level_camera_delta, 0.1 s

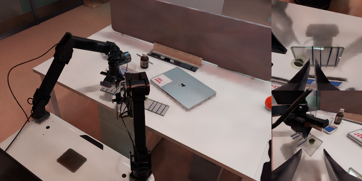R -54 892 1079, -25 28 93, 97 0 26, 58. L -112 901 1139, 0 100 0, -89 0 45, 13. Camera 940, 0 63 78, 100 0 0

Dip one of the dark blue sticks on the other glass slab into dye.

R500500500500500500501 L508501508486501507501
